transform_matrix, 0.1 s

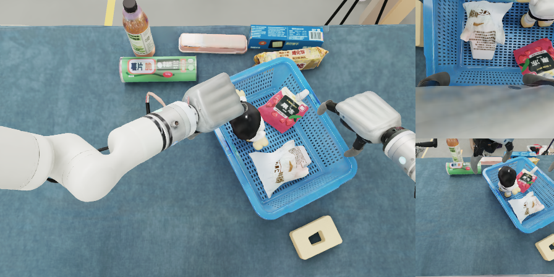R 373 -298 162, -14 27 -95, 88 47 1, 94, tips -16 75 137, -26 159 141, -30 80 95, -44 83 74, -59 83 63. L 378 -25 226, -3 4 -100, 51 -86 -5, 93, tips 0 74 138, 10 159 145, 25 82 91, 38 85 75, 54 87 61. Camera 167 -4 841, 27 -2 -96, 0 -100 2
right matrix: -0.454 0.880 -0.138 0.373 0.837 0.475 0.272 -0.298 0.305 0.008 -0.952 0.162; gripper: 0.094; thumb: -0.016 0.075 0.137; index: -0.026 0.159 0.141; middle: -0.030 0.080 0.095; ring: -0.044 0.083 0.074; little: -0.059 0.083 0.063
left matrix: 0.861 0.508 -0.026 0.378 0.509 -0.860 0.038 -0.025 -0.004 -0.046 -0.999 0.226; gripper: 0.093; thumb: 0.000 0.074 0.138; index: 0.010 0.159 0.145; middle: 0.025 0.082 0.091; ring: 0.038 0.085 0.075; little: 0.054 0.087 0.061

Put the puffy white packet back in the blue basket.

right matrix: -0.456 0.878 -0.144 0.380 0.836 0.478 0.269 -0.320 0.305 0.002 -0.952 0.175; gripper: 0.101; thumb: -0.015 0.075 0.137
left matrix: 0.860 0.510 -0.015 0.368 0.510 -0.860 0.031 -0.001 0.003 -0.035 -0.999 0.241; gripper: 0.101; thumb: 0.000 0.075 0.137; index: 0.010 0.158 0.145
